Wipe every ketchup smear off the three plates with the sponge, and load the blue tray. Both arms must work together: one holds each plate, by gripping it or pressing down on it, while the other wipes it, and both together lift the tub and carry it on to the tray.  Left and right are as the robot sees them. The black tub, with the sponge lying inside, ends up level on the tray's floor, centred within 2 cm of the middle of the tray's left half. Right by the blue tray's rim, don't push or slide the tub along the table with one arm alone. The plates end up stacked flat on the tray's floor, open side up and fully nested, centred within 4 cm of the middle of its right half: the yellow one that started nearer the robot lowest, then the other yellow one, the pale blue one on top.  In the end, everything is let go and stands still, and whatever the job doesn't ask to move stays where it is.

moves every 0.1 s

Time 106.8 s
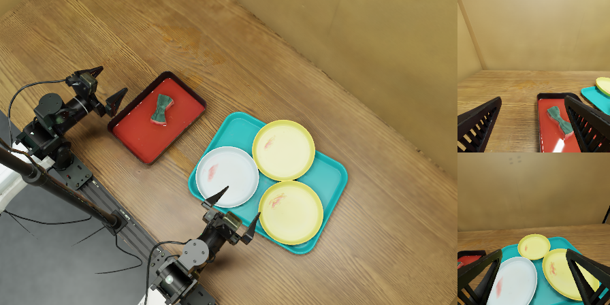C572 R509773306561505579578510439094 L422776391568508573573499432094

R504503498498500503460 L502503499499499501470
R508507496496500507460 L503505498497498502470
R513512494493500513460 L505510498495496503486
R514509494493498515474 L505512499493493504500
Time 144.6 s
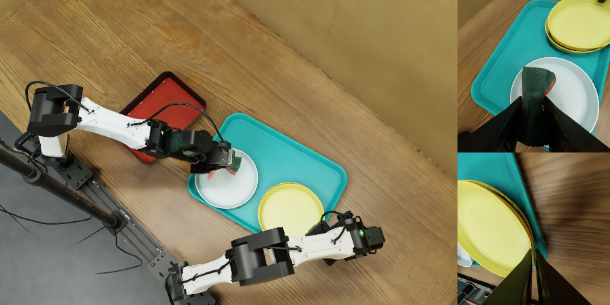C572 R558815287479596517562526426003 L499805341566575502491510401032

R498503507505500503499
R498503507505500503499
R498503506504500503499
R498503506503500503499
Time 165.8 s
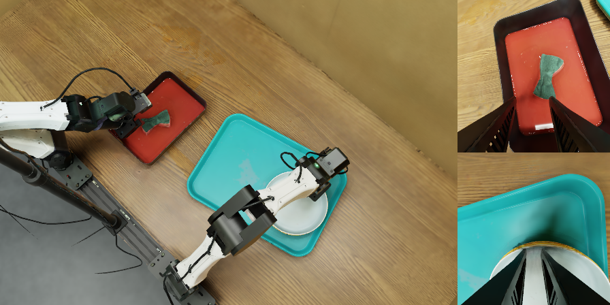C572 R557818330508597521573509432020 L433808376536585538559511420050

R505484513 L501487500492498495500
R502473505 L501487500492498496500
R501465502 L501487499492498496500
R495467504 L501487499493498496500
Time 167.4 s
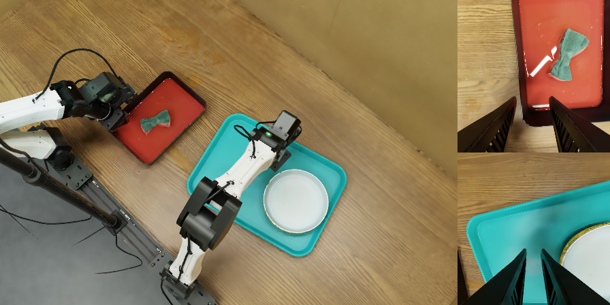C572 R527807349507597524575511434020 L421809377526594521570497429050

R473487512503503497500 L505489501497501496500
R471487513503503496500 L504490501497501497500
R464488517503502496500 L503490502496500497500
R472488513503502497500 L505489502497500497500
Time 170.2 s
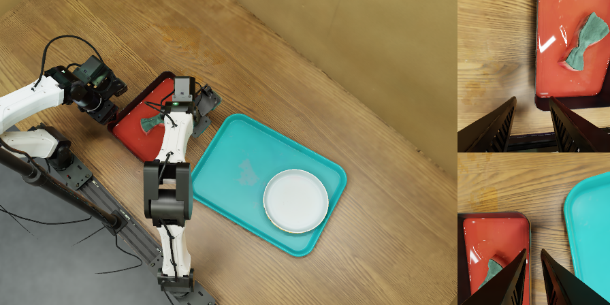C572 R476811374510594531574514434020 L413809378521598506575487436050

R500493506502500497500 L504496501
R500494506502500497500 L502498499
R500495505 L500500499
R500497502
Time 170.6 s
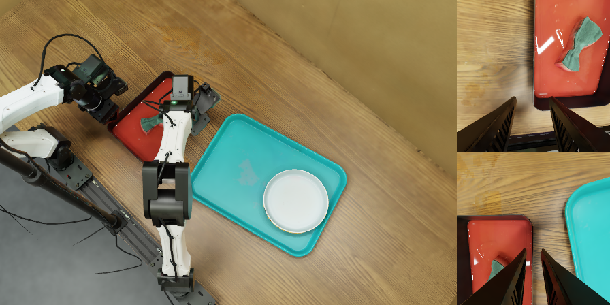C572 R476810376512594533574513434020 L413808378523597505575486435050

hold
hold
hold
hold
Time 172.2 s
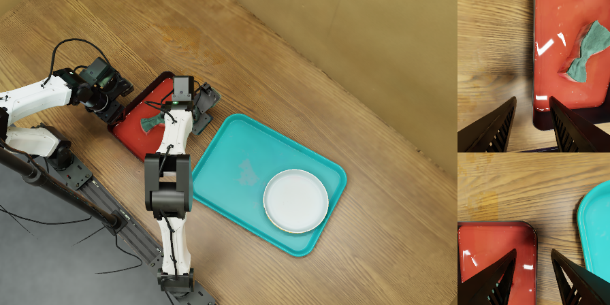C572 R476817380513593534574514434050 L417814380525597507575485436050

R504504498 L494511493499499503500
R505503498 L494510493499499503500
R505503497 L493510493499499503500
R504503497 L493510493499499503500
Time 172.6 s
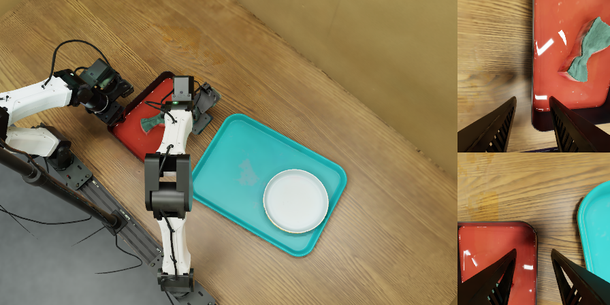C572 R476817380513593534574514434050 L416815379524597506575485436050

R503503497 L494507495499499503500
R502504497 L497504498
R501504497 L499502500
R501504496 L499502499
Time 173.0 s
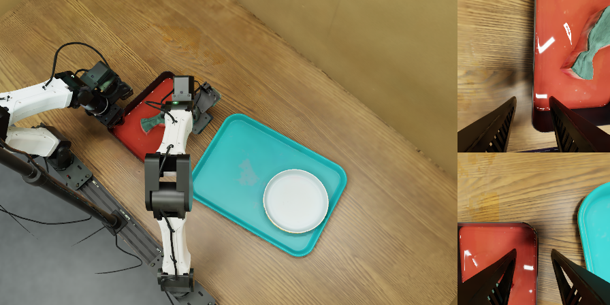C572 R476816380513593535574514435050 L415817378522597506576486436050

R501504496
R501504496
R500502498
hold
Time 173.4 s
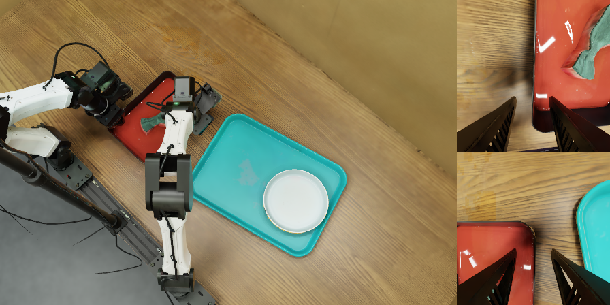C572 R477817379513593534574513434050 L415817378522597505576486436050

hold
hold
R499500499500500501460 L500500500500500500460
R500500499500500501460 L500500500500500500460
R500500500501500500472 L500500500500500500472
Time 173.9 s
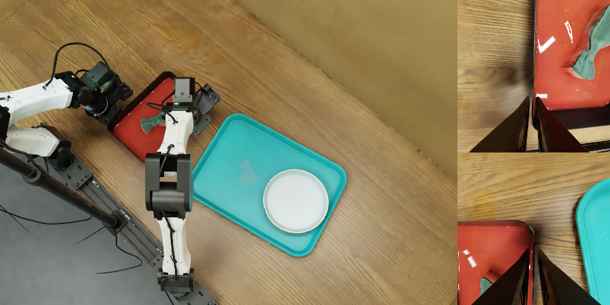C572 R477818379513593534574513434007 L415817378522597505576486436007

R500499501501500500490 L500500500500500500489
hold
R498499500 L499500502
R498499500 L499500502
R499492500 L499493502
R499485500 L499486501
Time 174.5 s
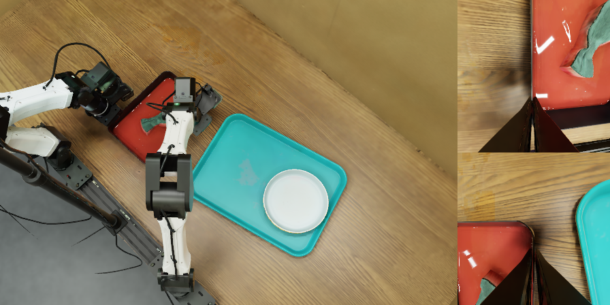C572 R477818379513593534574514435003 L415817377522597504575486435003

R500477500 L500478502
R500468502 L501471505
R503461505503501499498 L504467508504499498498
R505454508505501497498 L506464512506500497498
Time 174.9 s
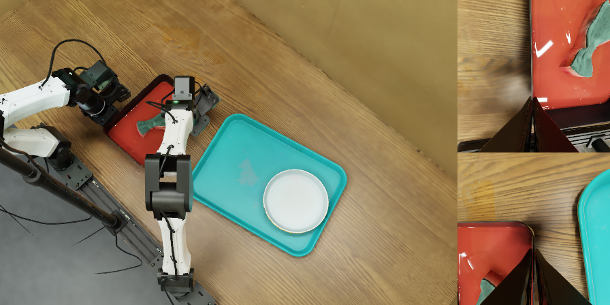C572 R474816377509595529575513435003 L413812374519598499576485437003

R507457511507501496498 L509469515507500496498
R508462512508502496498 L509476515508500496498
R508469510507502496498 L508481514507500496498
R507471509506501496498 L508483513507500496498
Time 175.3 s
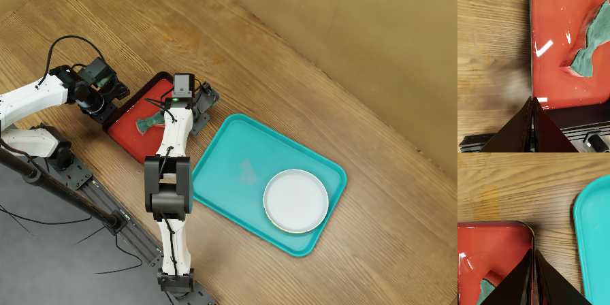C572 R475813377509595530575513435003 L414810374519598499576485437003

R507471508506501496498 L508483513507500496498
R507471508506501496498 L508483513507500496498
R506474508505501497498 L507485512506500497498
R503483505504501498498 L504491508504500498498
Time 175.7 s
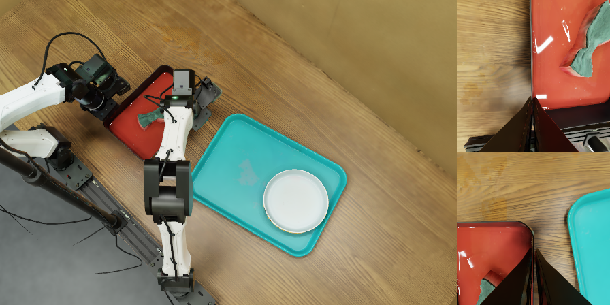C572 R477807380513593535575514435003 L416806377523597504575485435003

R500493502 L501497504
R498499499 L498500501
R499501498 L498501501
L498501501
L498501501
L498501501
R499501499 L498501501
R499501499 L498501501
L498501501
L498501501
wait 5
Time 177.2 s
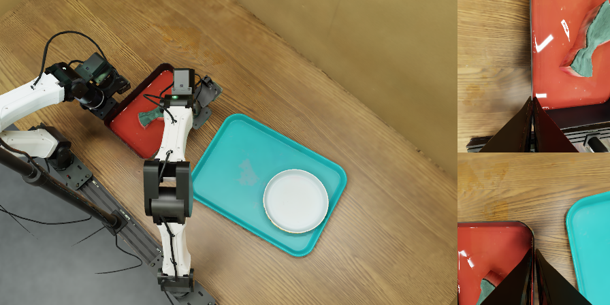C572 R477806380513593535574514435003 L416805378523597505574486435003

hold
R509501493499499500498 L510501493500498501498
R520501488499498500498 L520501485500497501498
R528501484499496500498 L530501479500495501498
R532500485500495500498 L534501478500494501498
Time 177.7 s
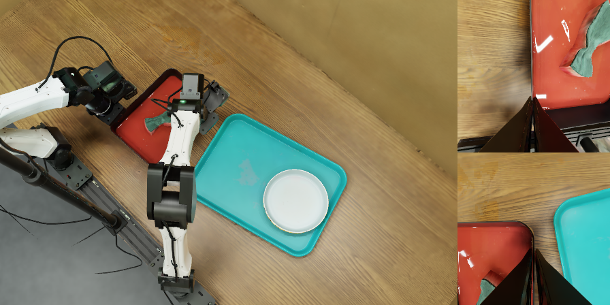C572 R484806375513593533575513435003 L422805372523597504575485435003

R531500487501495501498 L533501480501493501498
R530501487501494501498 L532501479501493501498
R530502486501494501498 L532502478501493502498
R529503487501494501498 L531502479501493502498
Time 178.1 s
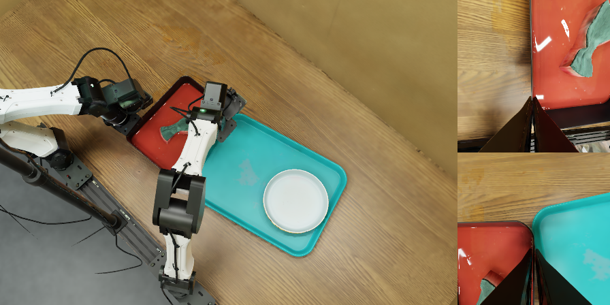C572 R495806369512593534576513437003 L434805365523597505577485437003

R529502487501494501498 L532502478501492502498
R528502487501493501498 L532502477501492502498
R527503487501493501498 L531503478501492502498
R527503487501493500498 L532503478501492501498
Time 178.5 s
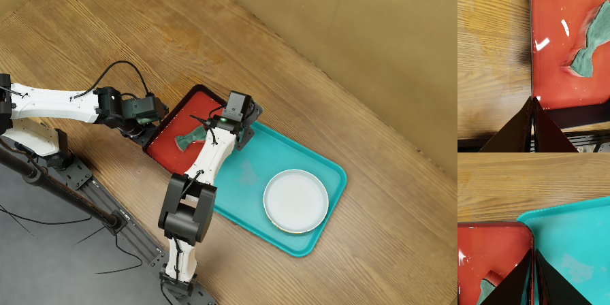C572 R506806363510593534578514440003 L445805357522597506579486440003

R527503487501493500498 L532504477501493501498
R526503487501493500498 L532504477501493501498
R526503487501493500498 L533503477501493501498
R527503487501493500498 L534503476501493501498
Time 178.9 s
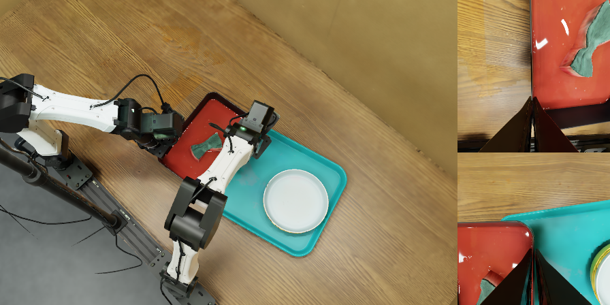C572 R518806358509593535580514442003 L457805350522597507581486442003

R526504487501493500498 L533502476501492501498
R526504487500493501498 L533502476501492501498
R526504487500493501498 L533502475500492501498
R527504488500493500498 L534503475499492501498
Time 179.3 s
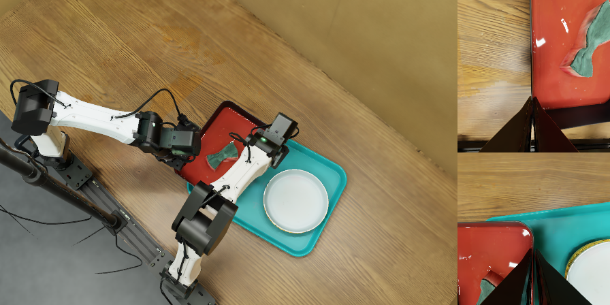C572 R529805351508593537581515444003 L468804342521597509582488444003

R526504491500492500498 L533504476499491501498
R522505495500492500498 L530505479499491501498
R515508499500492501498 L523507484499491501498
R505519504499492502498 L512515490499492501498
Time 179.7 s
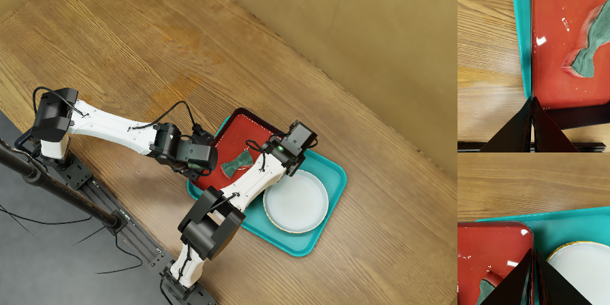C572 R538803346510592538583514445003 L477804336521597511583488446003

R498525507499493503498 L505520494498493502498
R495528508499494503498 L502523497499493502498
R494528507499495503498 L501523499499494502498
R491528505498496504498 L497522500499495502498
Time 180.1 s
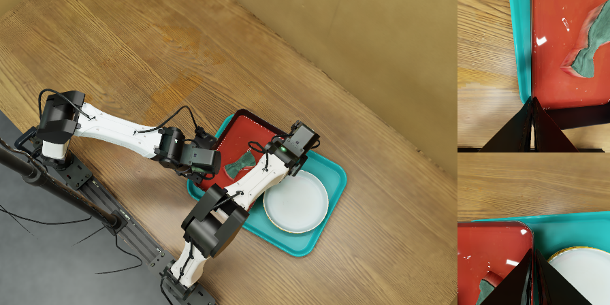C572 R540806347510592539584513448003 L479807335522597512584487448003

R488531504497496505498 L494523499498496503498
R486533503497496506498 L492524499497496503498
R485535503497497506498 L491524499498496504498
R485534503497497506498 L491524499498496504498
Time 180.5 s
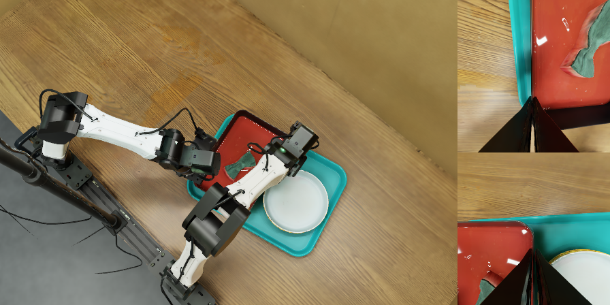C572 R540808348510591539585513449003 L479810335523597512585487448003

R486531502497497506498 L492521499498496504498
R487528502497497506498 L492518499498496504498
R487526502497497506498 L492516499498496504498
R487525502497497506498 L492515499498496504498
R487525502497497506498 L492515499498496504498
R487525502497497505498 L492515499498496504498
R487525502497497505498 L493515499498496504498
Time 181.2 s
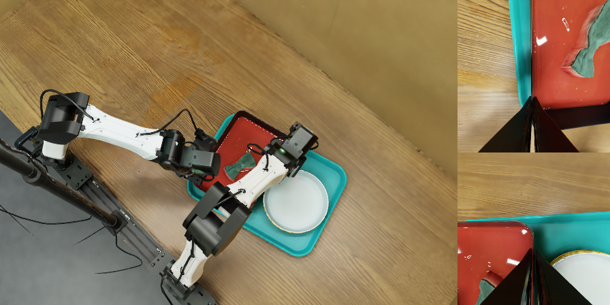C572 R540809348510591539585513449003 L479811335522597512585487448003

R487525502497497506498 L493515499498496504498
R487525502497497506498 L493515499498496503498
R487525502497497506498 L493515499498496503498
R483530504495496506498 L489518498496495504498
R480533505494495507498 L487520497496494505498
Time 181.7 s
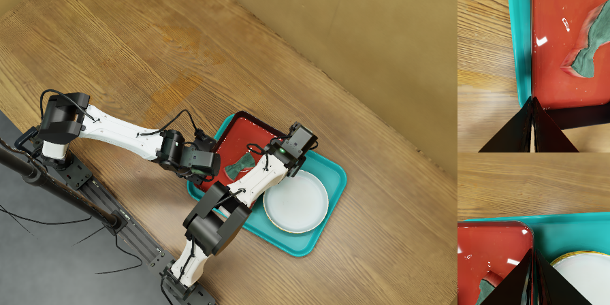C572 R539810348510592539585512449003 L479812335522597511585486449003

R480532504495496507498 L487518498496495505498
R482530504496496506498 L489517498496495504498
R483529503496497506498 L490517499497496504498
R481531503495496507498 L488518498497496505498
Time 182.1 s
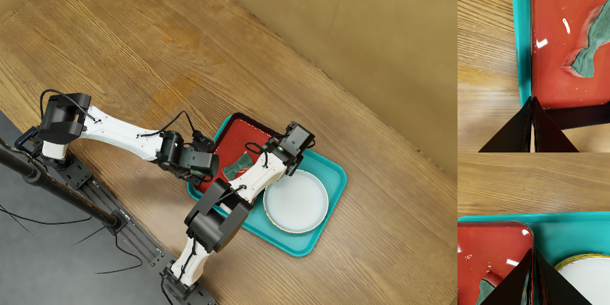C572 R537813349508592537586512451003 L478813334521597510586486451003

R482530502495497507498 L489517498497496505498
R484530502496497506498 L490518499497496504498
R485530501497498506498 L491520499498497504498
R485531501497498506498 L491520500498497504498
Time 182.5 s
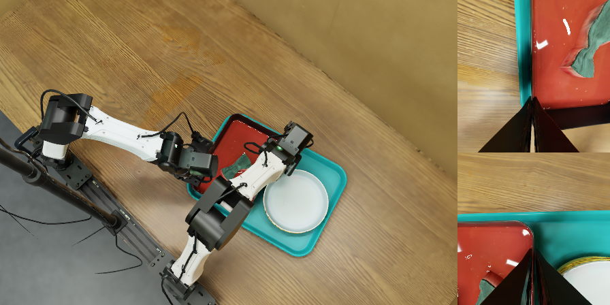C572 R537815349508593537587512452003 L477815334521597509587486452003

R485529500497498506498 L491517500498497504498
R485526500497498506498 L491514500498497504498
R485525500497498506498 L492513499498497504498
R485524500497498506498 L492512500498497504498
R486524500497498506498 L492512500498497504498
R486524500497498506498 L492512499498497504498
R485524500497498506498 L492512500498497504498
R486523501497498506498 L492512500498497504498
R486524500497498506520 L492512500498497504520
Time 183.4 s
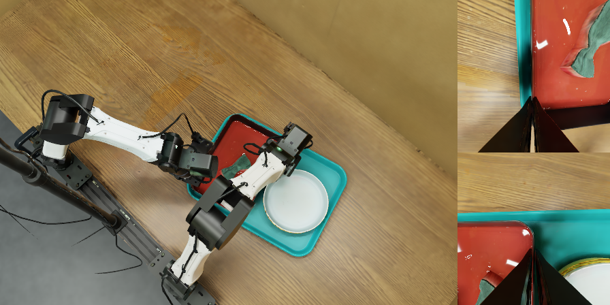C572 R536816349508593537586512451006 L477816334521597510587486453006

R486523501497498506520 L492512499498497504520
R486523501497497506513 L491512497498500504513
R491521500497497504500 L491510489497505504500
R495515498498498503500 L492507488497506504500
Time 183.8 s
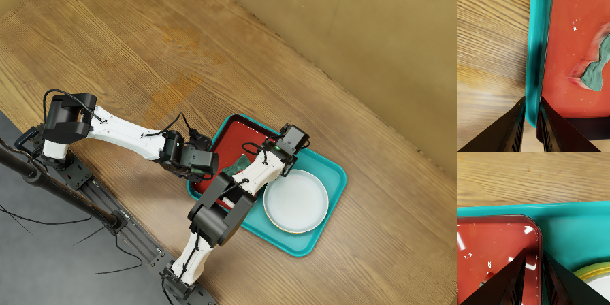C572 R533820349503594535586515452022 L476818337519597512591487460022

R498507499 L494505490497506503500
R500493498 L494495491497505502500
R500485495 L493485491498505502500
R501468495 L495468493499503501500
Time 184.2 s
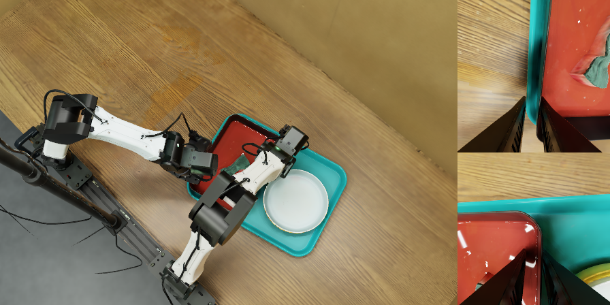C572 R532822348501594533586516452022 L475819336517598511590489458022

R504451496 L499451494499503499500
R511438504504500495500 L506439495498502495500
R519427514508500492500 L513433496498501491500
R519441514509500491500 L515448496498501491500
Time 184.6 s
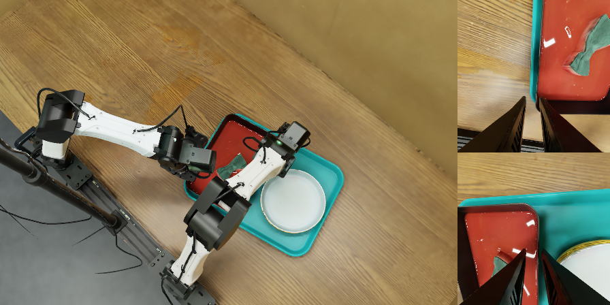C572 R530811345496596528586518452022 L472807335511599510590494457022

R516460510508500492500 L514464496498501491500
R512475506505500494500 L510477497499501494500
R511478505504500495500 L507480497499501494500
R512478505505500495500 L508480497499501494500
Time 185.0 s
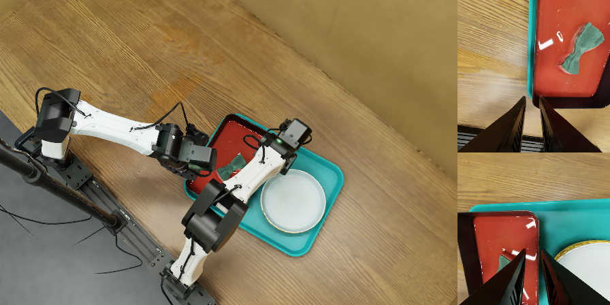C572 R530808346498595530586517452022 L473805335513599510590493457022

R512478505505500495500 L508480497499501494500
R510480505504500495500 L508481497499501495500
R508484504503500496500 L505485498499501496500
R505490501502500498500 L502493499
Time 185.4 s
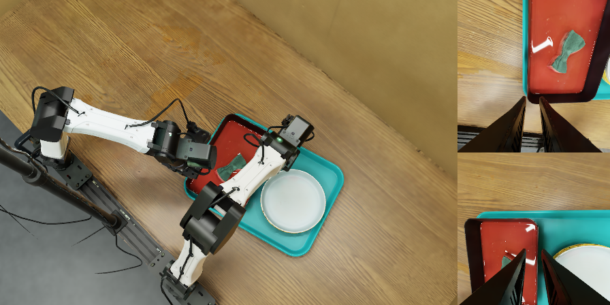C572 R532803348501594534587516453022 L475800335518598509589488456022

R502498499
R501501498
hold
hold
